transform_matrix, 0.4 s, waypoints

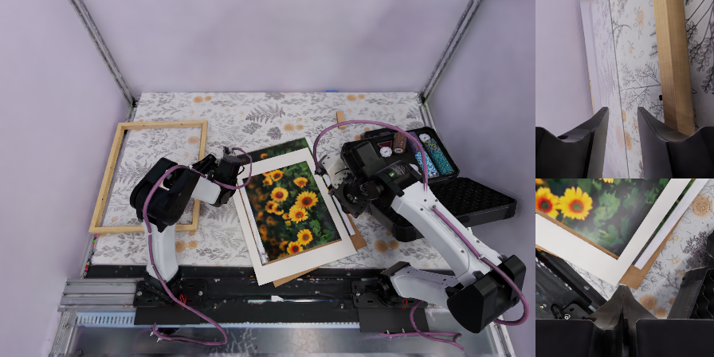R 190 -177 166, 27 32 -91, 77 -64 0, 0. L 387 294 42, 70 64 -32, -9 -36 -93, 28. Camera -176 8 954, 50 2 -86, 1 -100 -2
right matrix: 0.582 0.769 0.266 0.190 0.699 -0.640 0.320 -0.177 0.416 0.000 -0.909 0.166; gripper: 0.000
left matrix: 0.707 -0.094 0.701 0.387 -0.680 -0.363 0.637 0.294 0.194 -0.927 -0.320 0.042; gripper: 0.028

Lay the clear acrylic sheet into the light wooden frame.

right matrix: 0.580 0.770 0.266 0.190 0.700 -0.638 0.320 -0.177 0.416 0.000 -0.909 0.166
left matrix: 0.711 -0.043 0.701 0.388 -0.663 -0.372 0.650 0.294 0.233 -0.927 -0.293 0.060; gripper: 0.000
